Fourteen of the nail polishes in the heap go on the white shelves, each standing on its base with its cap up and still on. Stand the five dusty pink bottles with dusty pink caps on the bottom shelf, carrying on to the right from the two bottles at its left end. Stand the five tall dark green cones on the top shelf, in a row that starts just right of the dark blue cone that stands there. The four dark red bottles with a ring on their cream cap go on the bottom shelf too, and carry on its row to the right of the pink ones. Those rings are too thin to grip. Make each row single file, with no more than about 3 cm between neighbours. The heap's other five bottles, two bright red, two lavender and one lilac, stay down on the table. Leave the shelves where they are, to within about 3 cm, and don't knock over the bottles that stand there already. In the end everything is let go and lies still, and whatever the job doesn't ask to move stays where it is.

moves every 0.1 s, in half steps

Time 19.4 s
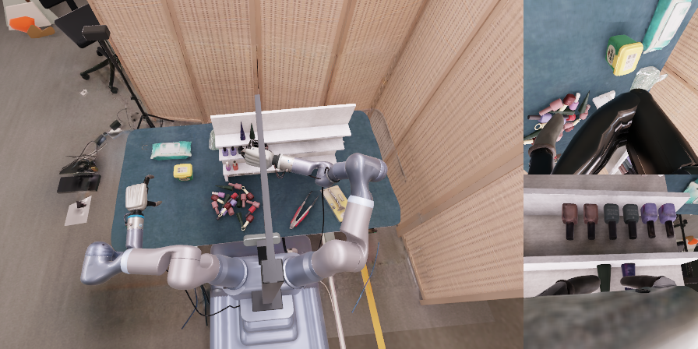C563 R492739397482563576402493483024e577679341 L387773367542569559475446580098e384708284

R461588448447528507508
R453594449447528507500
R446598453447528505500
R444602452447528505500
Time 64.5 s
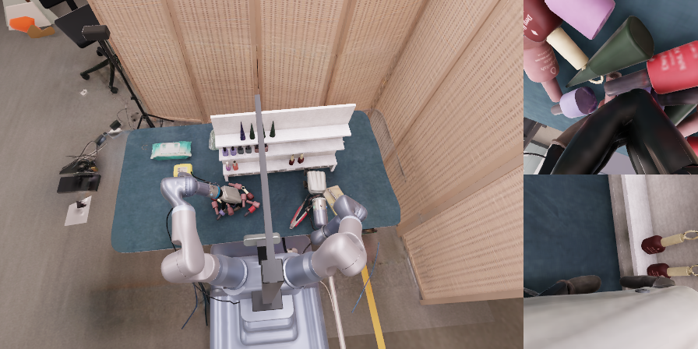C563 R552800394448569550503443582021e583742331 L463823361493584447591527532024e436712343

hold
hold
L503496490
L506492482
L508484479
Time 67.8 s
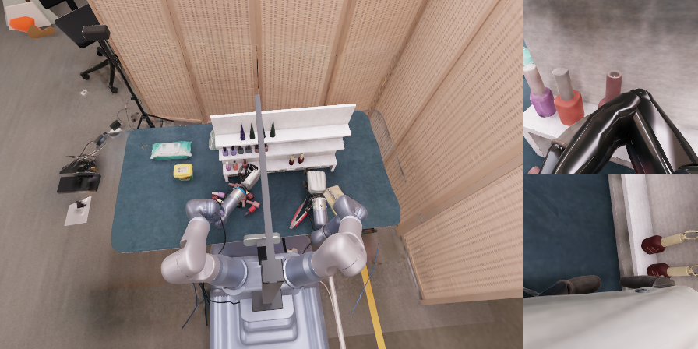C563 R552800394448569550503443582021e583742331 L481803412463536585592500540024e451740333

L498504500e488506497
L494498503
L493496505
L496496504
L496496504
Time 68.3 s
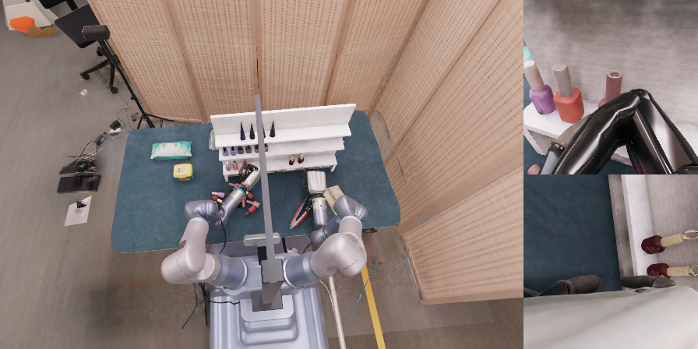C563 R552800394448569550503443582021e583742331 L481804412463536585592500540024e450741333

L496496504
hold
hold
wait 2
L500498498486500495490
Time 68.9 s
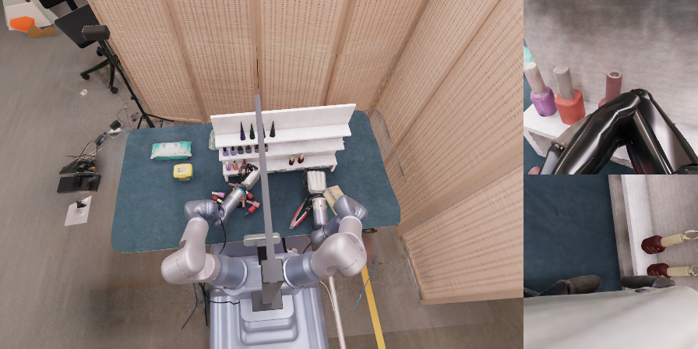C563 R552800394448569550503443582021e583742331 L480804412462538584591500540024e449740334

L503498494471500489490
L502494498480500494490
L502496502494502499490
hold
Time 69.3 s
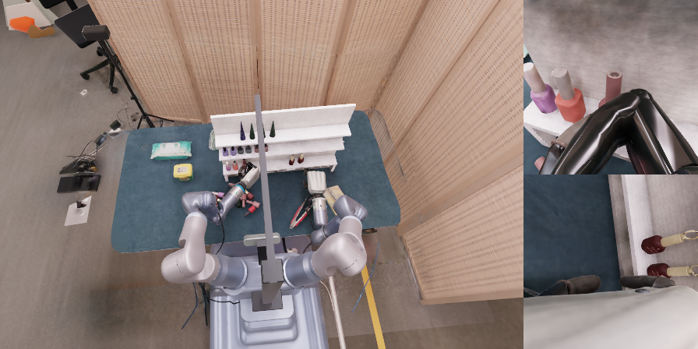C563 R553800394448569550503443582021e583742331 L481803412464549580592501540024e449732338

hold
hold
hold
L498500500500500500519
L498500500500500500519
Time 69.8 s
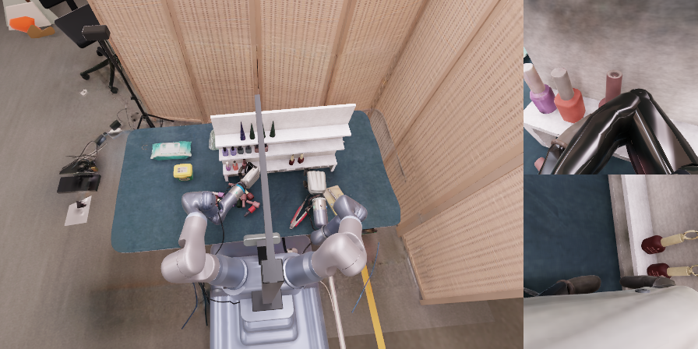C563 R553800394448569550503443582021e583742331 L481803412465548580592501540028e449732338

L498502500500500500516
L500502500500500500505
hold
hold
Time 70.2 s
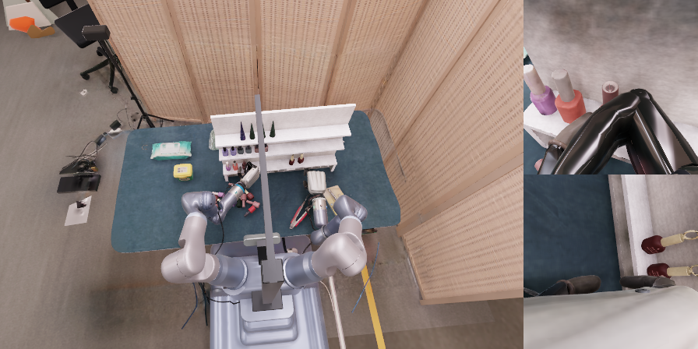C563 R553800394448569550503443582021e583742331 L480803412465548580592501540033e449732338

hold
L511502473498498500500
L521500450498496498500
L515496445497480486500
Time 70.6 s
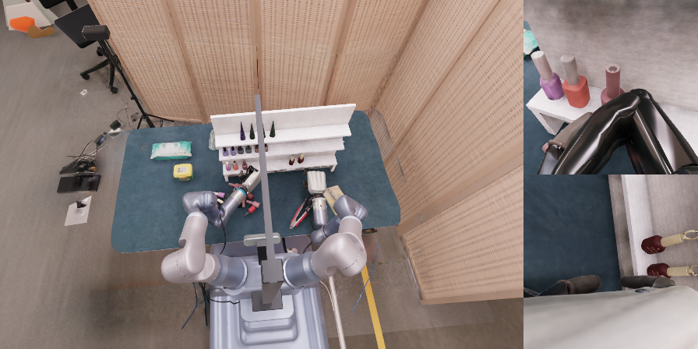C563 R553800394448569550503443582021e583742331 L482803406462549578590501543033e450732338

L499492452494464477500
L488494457491454471505
L483494464493450467505
L479498470493450465500e502532482
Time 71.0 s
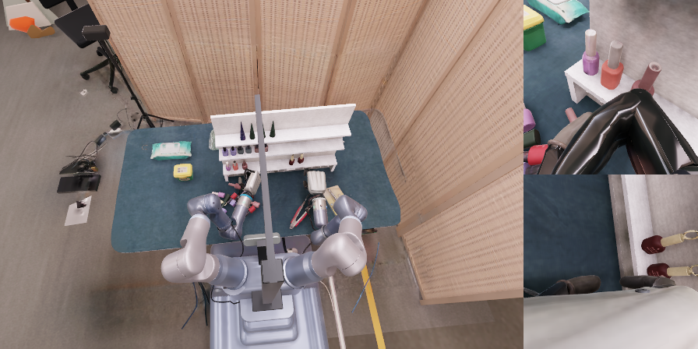C563 R553800394448569550503443582021e583742331 L479802399450561562571487569035e453736336

L475504471493450465500e500532480
L470506475494448463500
L470506475496450463500
L470506477498450464500
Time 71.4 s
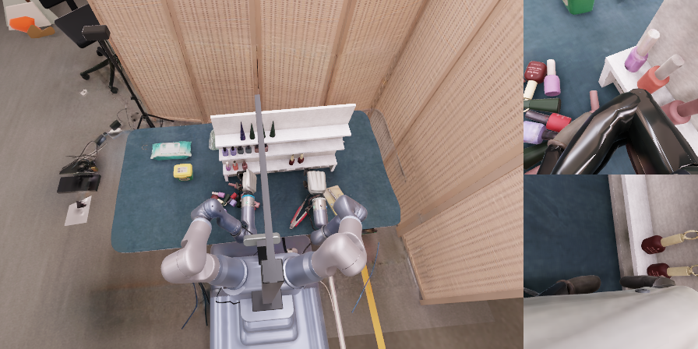C563 R553800394448569550503443582021e583742331 L473803394450576542538476589035e454742332

L470506477498450464500
L470506477500450464500
L470506479500450464500
L470506479502450464500
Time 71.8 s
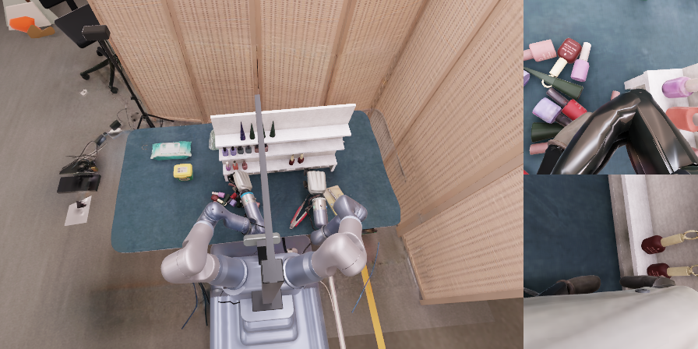C563 R553800394448569550503443582021e583742331 L467804389460588525498472596035e457744329

L472504481504450462500e518494502
L472506481505450464500e518490506
L471502485507452467500
L469502485507452467500
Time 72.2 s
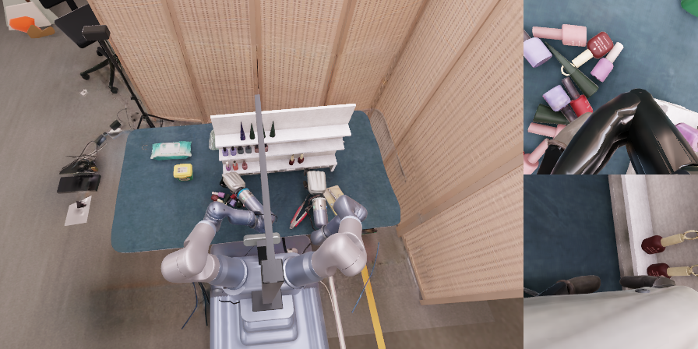C563 R553800394448569550503443582021e583742331 L462805386477596518458473587035e459744329

L470506483507450467500
L467506485509448467500
L469506485511450469500e499482514
L470506483511450469500e496478518
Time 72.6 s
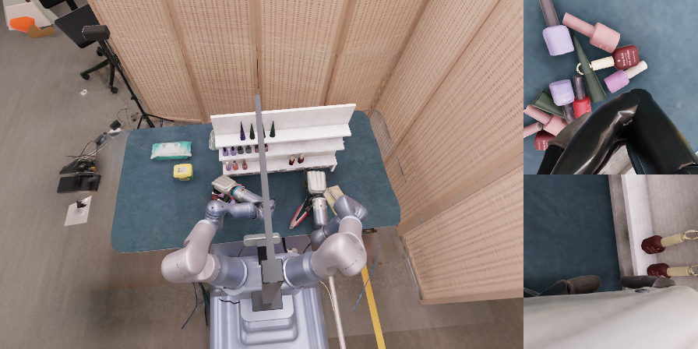C563 R553800394448569550503443582021e583742331 L456808382494598520425483564035e459743330

L469500489513450471500
L469502489513448471500
L467506485513448471500
L467506485513448473500
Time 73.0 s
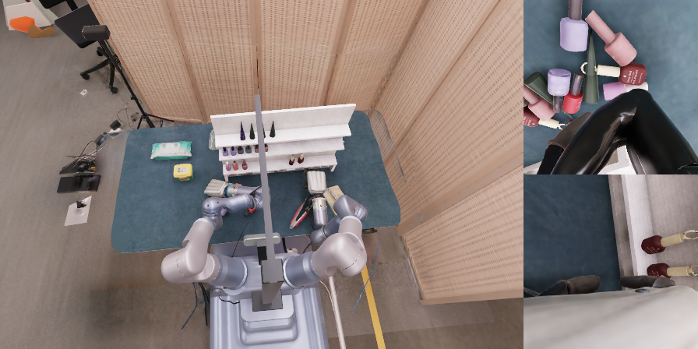C563 R553800394448569550503443582021e583742331 L451809380506595530406496532035e456741332

L468506483513448473500e474482516
L468506483514446475500e472480517
L465504485512448477500
L469506485512446477500
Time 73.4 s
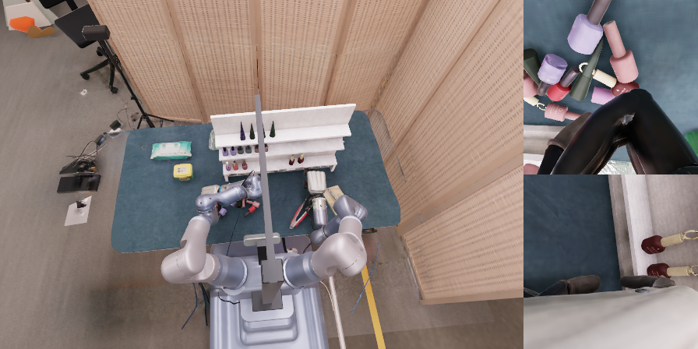C563 R553800394448569550503443582021e583742331 L445810377509590543401512496035e451739334

L470506483512444477500
L472506483512450479500
L473504485510454481500e461488506
L485502492505474488500e475486508
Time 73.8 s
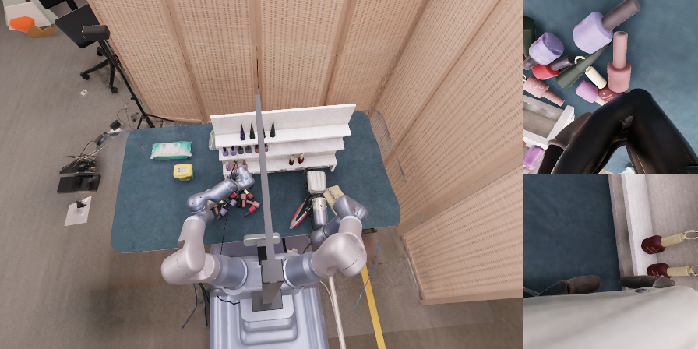C563 R553800394448569550503443582021e583742331 L440812373505585552410527466035e445738334

L492498501500494498500
hold
hold
hold
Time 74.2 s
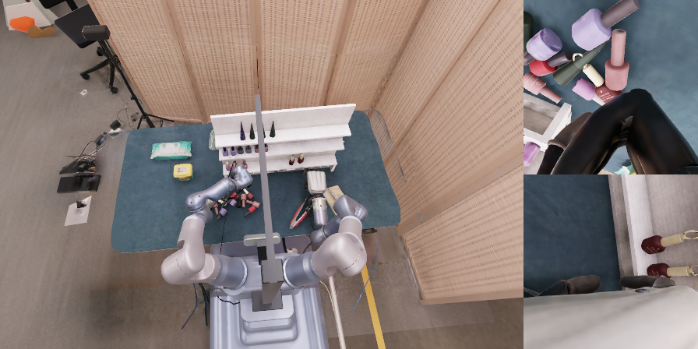C563 R553800394448569550503443582021e583742331 L440812373505585552411527464035e444738335

hold
L512512485502502500500
L521524472502504500500
L524530464498506500500
L512528479
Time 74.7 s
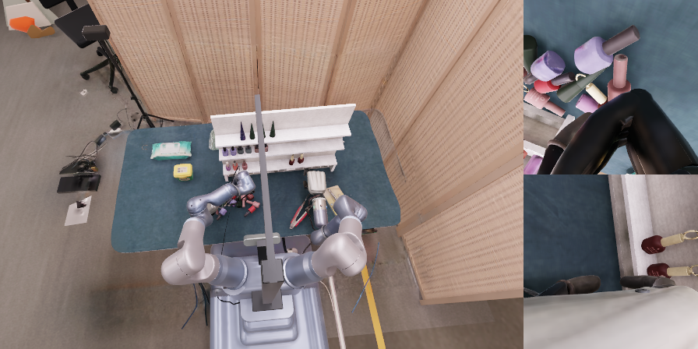C563 R553800394448569550503443582021e583742331 L443816369506585553410527467035e445741333

L505528490e502494504
L500526498e501486508
L498518504
L498510504
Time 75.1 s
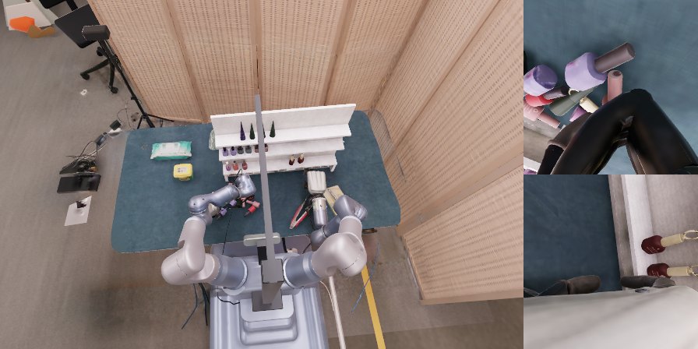C563 R553800394448569550503443582021e583742331 L443820369506585553410527467035e445740333

L500512500
L500514498
L500516498e503492506
L502516498e503490506
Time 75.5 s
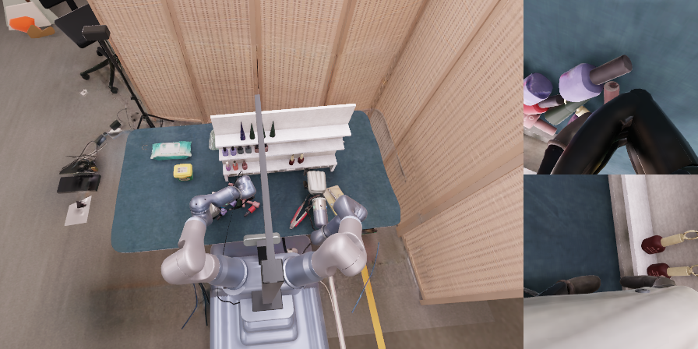C563 R553800394448569550503443582021e583742331 L444823368506585552410527467035e446740333

L500506504500502500461
L498500504500500500461
L498498502500500500479
L498498502502500500479
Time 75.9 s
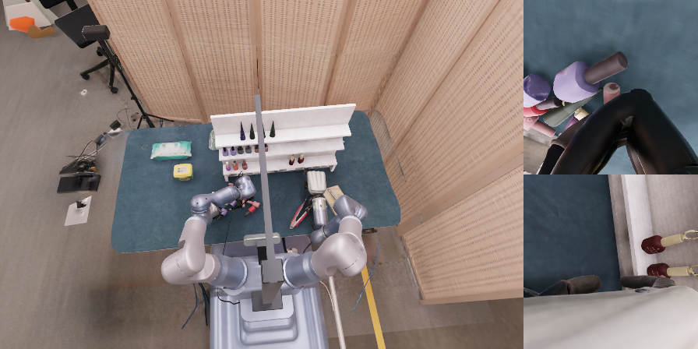C563 R553800394448569550503443582021e583742331 L444824368507585553410527467025e447739334

L500498502502500500479
hold
hold
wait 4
L500472500
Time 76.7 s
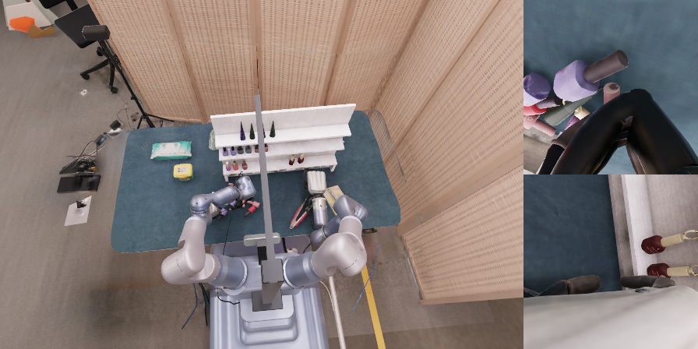C563 R553800394448569550503443582022e583742331 L443823369506585553409527467025e447739334

L500442498498502502490
L508424505493518513490
L517420512490534525490
L528438519489546531490
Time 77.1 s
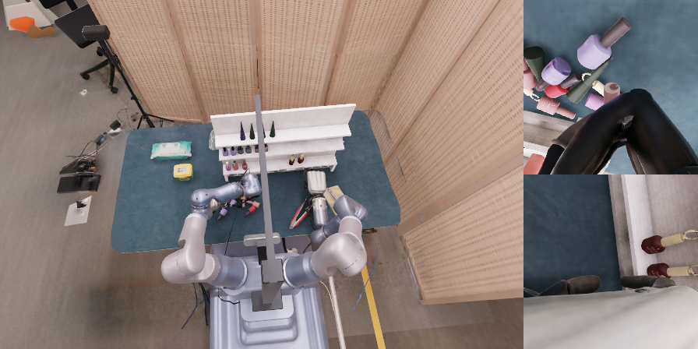C563 R553800394448569550503443582022e583742331 L445809370504588547403515482025e450733337

L530456521489550535490e577464512
L534472521488550537490e588472501
L538476524488552537490
L540480524488552537490
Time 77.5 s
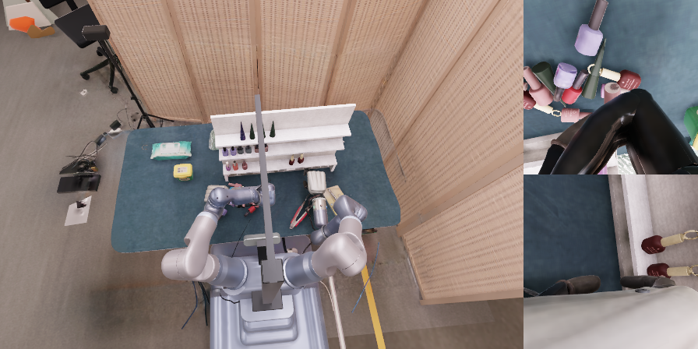C563 R553800394448569550503443582022e583742331 L451802374496592538402489517025e465729337

L540484524488552537490
L540486524488552537490
L540486524488552537490e555500473
L540486524489552535490e544494480
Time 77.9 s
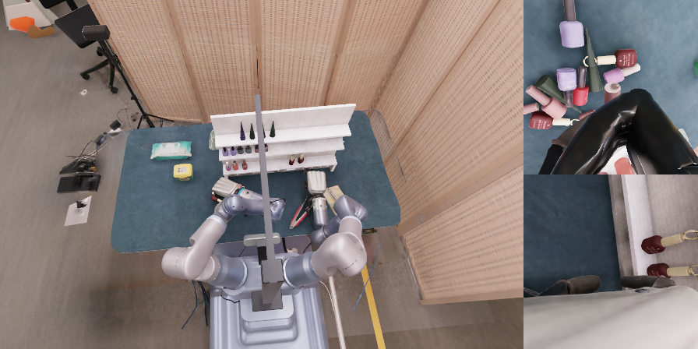C563 R553800394448569550503443582022e583742331 L459799379484593533420468552025e476730332

L538484524487552535490
L538484522485552535490
L536484522487554535490
L538486522487554535490
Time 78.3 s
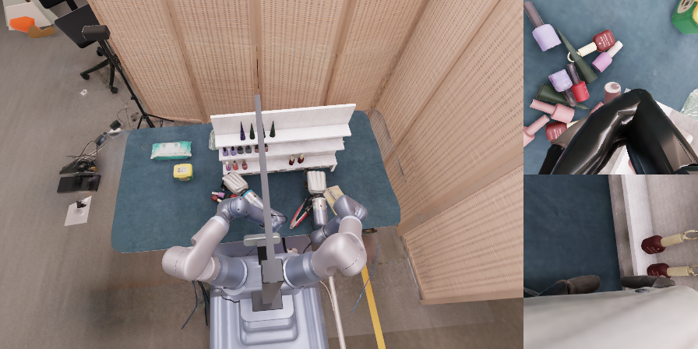C563 R553800394448569550503443582022e583742331 L466795384473591531455459579025e479728331

L536486524488552537490
L540488524490550537490
L540492522490550537490e521482494
L544496520490552537490e521486492
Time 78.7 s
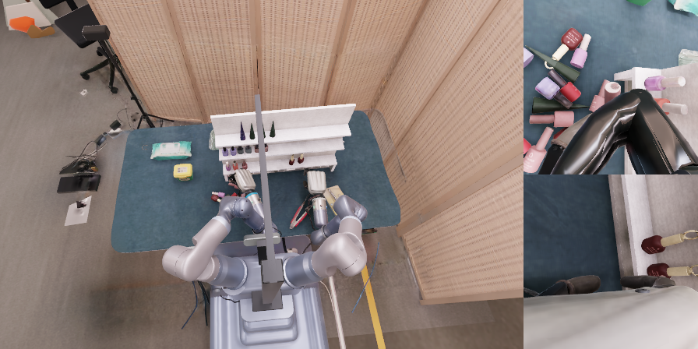C563 R553800394448569550503443582022e583742331 L474793388462585537497459591025e482726330

L542498520492550541490
L546502519494550542490
L549508517494550542490
L549514515496548542490
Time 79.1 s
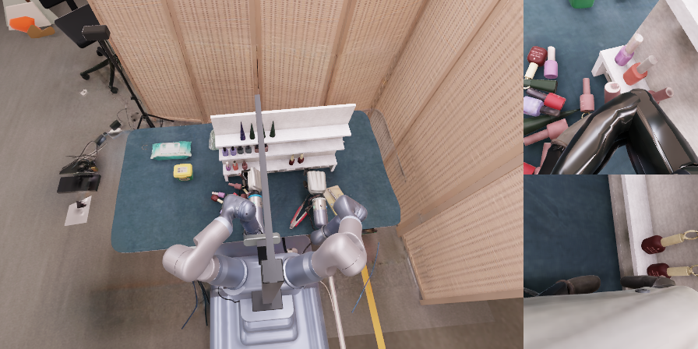C563 R553800394448569550503443582022e583742331 L483793393453573549539468586025e485726328

L549516515500548544490
L549520517502548544490e492522495
L546522519502548544490e483520504
L533522529502544542490
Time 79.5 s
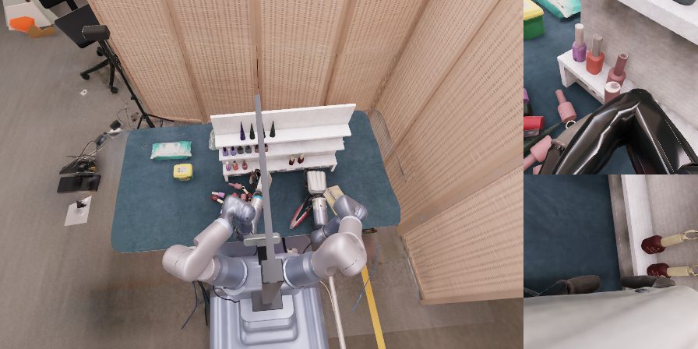C563 R553800394448569550503443582022e583742331 L493796397452557566573484566025e484728327

L527520537502544542490
L509514551501532530490
L492510562502520520490e453500532
L482502559503508510490e447500533
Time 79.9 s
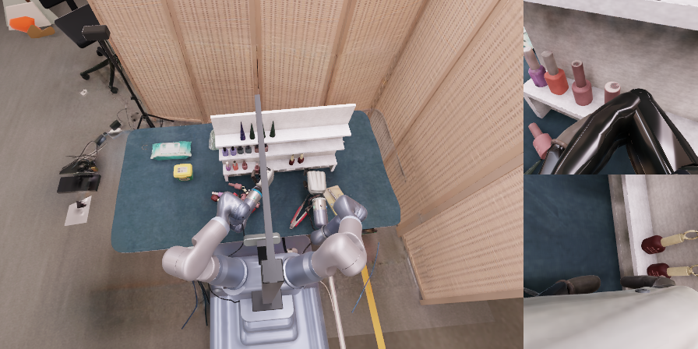C563 R553800394448569550503443582022e583742331 L495798407457547577587499549025e479729330

L477506548
L485510535
L489514527
L492518515e469514507
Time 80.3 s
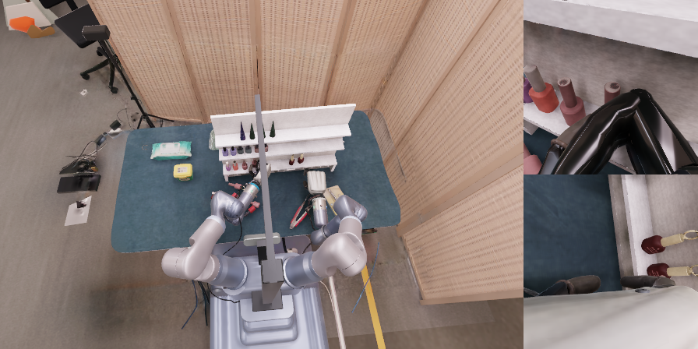C563 R553800394448569550503443582022e583742331 L493800414456546577587500549025e474731332

L495520506e469514507
L494514501
L496504502
hold
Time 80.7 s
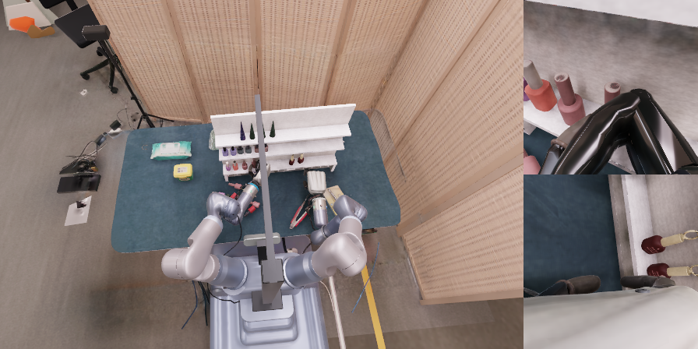C563 R553800394448569550503443582022e583742331 L492802414456547577587500550025e470733333

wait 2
L500502500498500500519
L500502500498500500519
L500500500500500500515
L500500500500500500505
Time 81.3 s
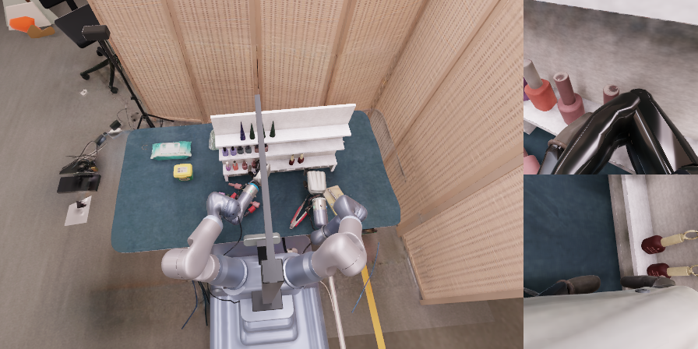C563 R553800394448569550503443582022e583742331 L492802414456547577587500550033e470733333

hold
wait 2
L512500475
L527500450498500498500
L515502427488500481500
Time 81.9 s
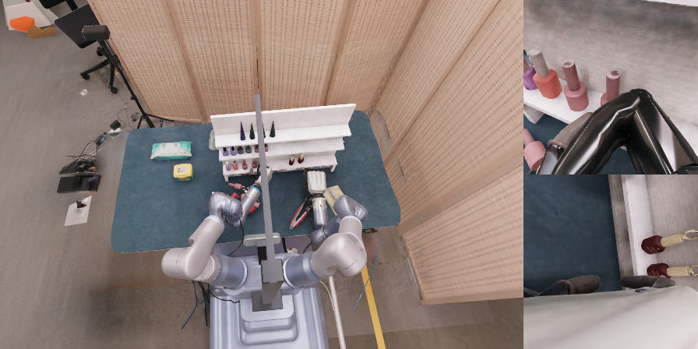C563 R553800394448569550503443582022e583742331 L494802407458550575587498550034e471732333

L492502417479498466500e472480521
L446502432476494457485e430482533
L415508447471492449485
L386514457469492451493
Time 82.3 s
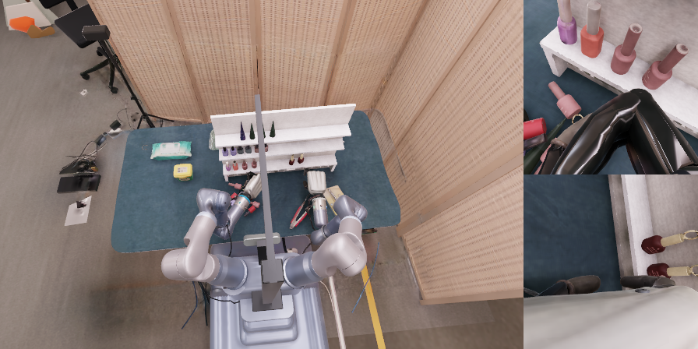C563 R553800394448569550503443582022e583742331 L485804393477575562582480554024e459729338

L377516460470494453500
L369518463470492455500
L367520463470492455500e363504487
L365520465470494455500e362506470
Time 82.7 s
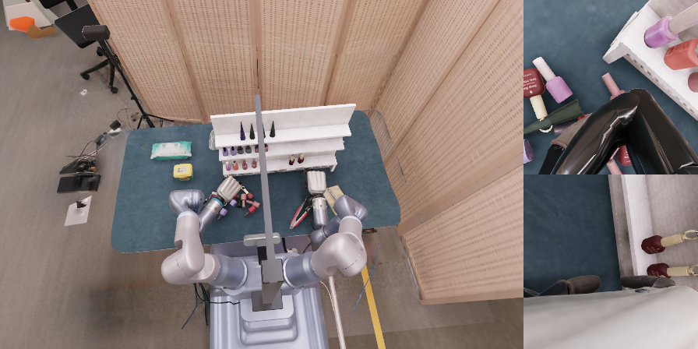C563 R553800394448569550503443582022e583742331 L462808385507591541569466563024e436730337

L359522464470494455500
L376520470475494463500
L396520472481494472500
L443512484489498487500
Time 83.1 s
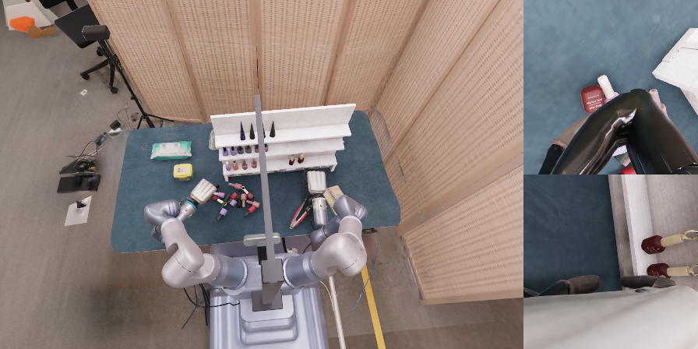C563 R553800394448569550503443582022e583742331 L441812380530592526557460572024e418733329

L475506493
hold
hold
hold
L523500488493500487500
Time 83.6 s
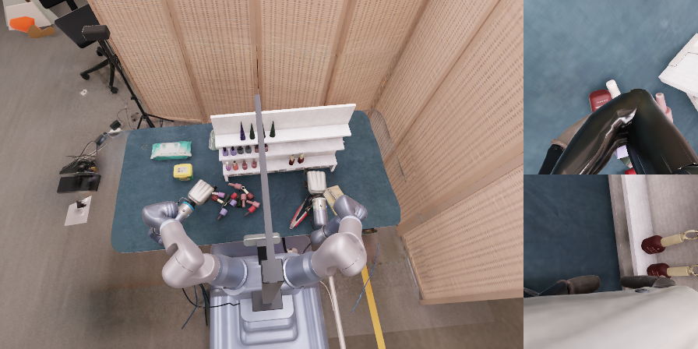C563 R553800394448569550503443582022e583742331 L440812379532591525556461573024e417733328

L550502477486498475500
L542502482490498481500
L534516485491500485500
L531526487490498483500
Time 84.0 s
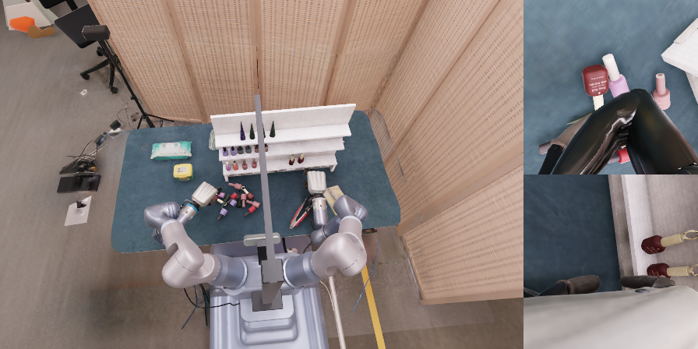C563 R553800394448569550503443582022e583742331 L448814375544588518550459576024e418735327

L530528485491498485500
L517528492495500491500
L506528497
L502526498
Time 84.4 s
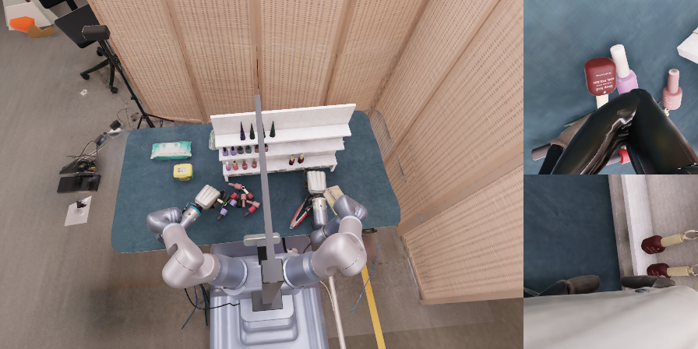C563 R553800394448569550503443582022e583742331 L450819374548586516548459578024e418740324

L502522498
L502514498
L500514498
L500516498
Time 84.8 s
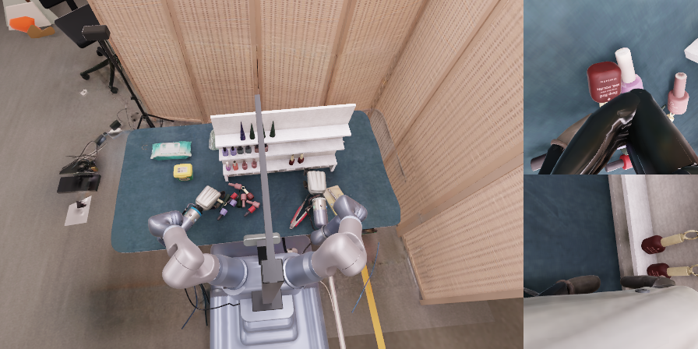C563 R553800394448569550503443582022e583742331 L451821374549586516548459578024e419743322

L500518498
L500516498
L500510498498498498477
L500506496498498498477
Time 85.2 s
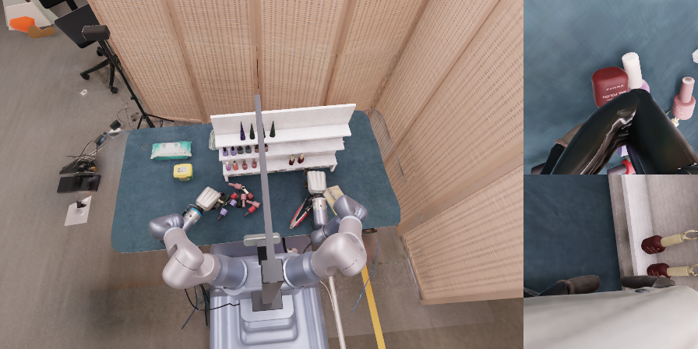C563 R553800394448569550503443582022e583742331 L450824374549586515547459578010e419745320

L502504498500500500493
L502502500500500500493
L502502498500500500493
hold
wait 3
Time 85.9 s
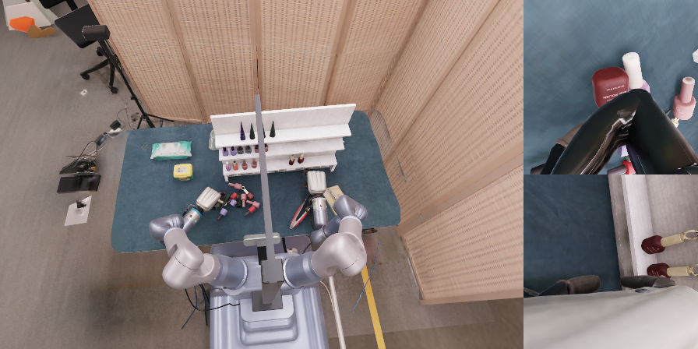C563 R553800394448569550503443582022e583742331 L451824374549586516547459578010e419744321

L502476498
L502450498498502500493
L540434500500518502493
L577438497500534504493
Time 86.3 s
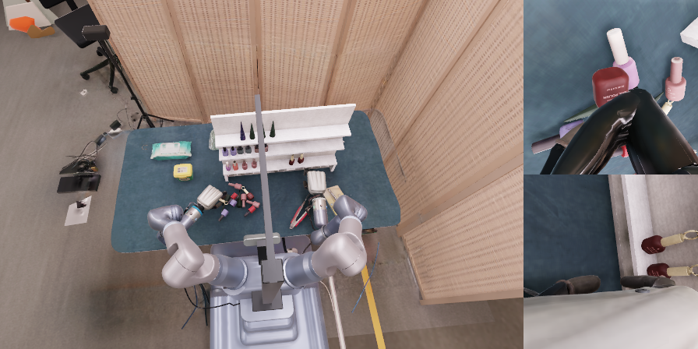C563 R553800394448569550503443582022e583742331 L456816372549587510553461575010e421737328

L612458485498542504493
L620474482497542506493
L629488474497542506493
L631494473497542506493
